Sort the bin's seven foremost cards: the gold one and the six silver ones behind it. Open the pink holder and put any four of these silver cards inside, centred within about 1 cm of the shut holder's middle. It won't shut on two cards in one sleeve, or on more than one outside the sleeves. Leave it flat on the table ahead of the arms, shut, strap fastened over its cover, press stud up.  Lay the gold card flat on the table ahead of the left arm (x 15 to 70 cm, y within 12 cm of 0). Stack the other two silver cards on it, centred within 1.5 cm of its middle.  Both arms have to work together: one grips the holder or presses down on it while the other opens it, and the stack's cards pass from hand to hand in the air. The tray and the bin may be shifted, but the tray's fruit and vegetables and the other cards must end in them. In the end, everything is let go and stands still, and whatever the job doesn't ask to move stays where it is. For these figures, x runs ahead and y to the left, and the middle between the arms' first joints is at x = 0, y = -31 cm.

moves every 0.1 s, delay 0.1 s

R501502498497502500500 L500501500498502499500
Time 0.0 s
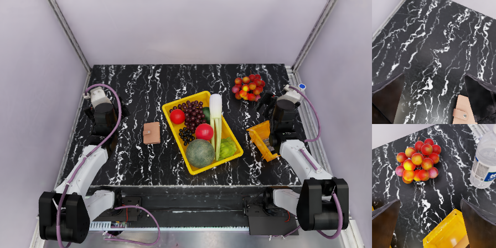C560 R587693390520529593594520473088 L421691383469531590592485537088

R501503497494504501500 L501502501495504497500
R502505494490508502500 L502503501492507496500
R503502494488511502500 L502500503490510494500
R506498493486514502500 L504496505489513492500
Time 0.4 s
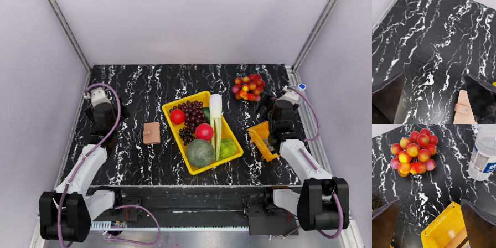C560 R586697388522537590594518470088 L421694383472537589592485535088

R509499491483517502500 L506496505487515491500
R510504487480519503500 L508500504485518490495
R510508484478520503500 L510503502483519490495
R511510481477520502495 L511505500483520489495
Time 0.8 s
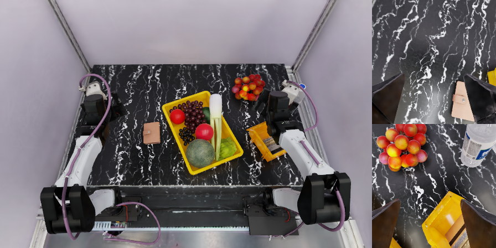C560 R587697386531551580589515456088 L421694384485550585594481528086

R511510479477520502495 L512504499483521489500
R511509478477520502495 L512503498483522489500
R510508478477520502500 L511502498483522489500
R510507477477520501500 L512502497483522489500
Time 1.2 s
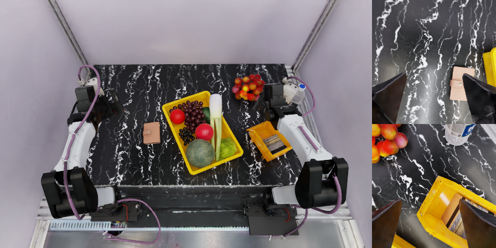C560 R588701383540569561580506440083 L422697385504565576595474518083

R510507476476520501500 L512502496483521489500
R510507475476520500500 L512502494483521488494
R511506474476520500500 L511501494483521488494
R511505473476520500500 L510501493483520488494
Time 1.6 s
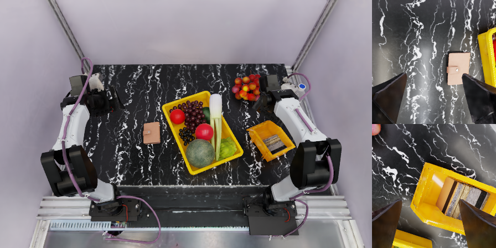C560 R589704380545581537570495429083 L423698387522576561594467507080

R512504472476520500500 L510501492483520488500
R513502473477519500495 L511500490483519488500
R512502473477518501495 L510499489484518488500
R509501473479517501495 L510498488485517488500
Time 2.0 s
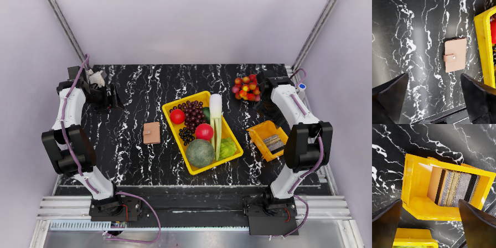C560 R590708376547587512558480421080 L424701388537583543592460499077

R507500474480516502500 L509497488486515488500
R505499475481514502500 L509496488487514488500
R505497477482513503500 L508495488488512489500
R504497480484512502500 L508494488489511489500
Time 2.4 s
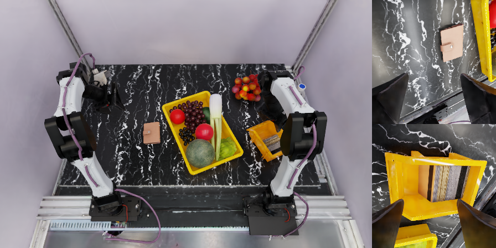C560 R592710372546589492548468418077 L425702388547584526588453493077

R504496480485511502500 L507494489490510490500
R503495482487509502500 L507493490492508491495
R503494483488508501500 L507493490492507491495
R503493486490506501500 L506492490494505492500
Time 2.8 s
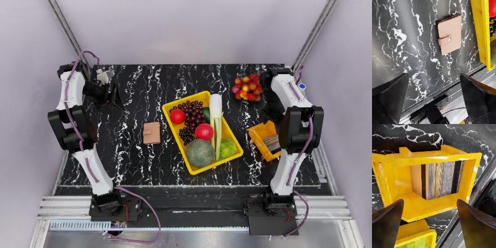C560 R592712370542588478542460418077 L425703387552584515585449490074

R503492487492505500500 L506491492497503493500
R503492489494503500500 L506491493498502493500
R503491490495503499500 L505491494499501494500
R503491491495502499500 L505491495499501494500
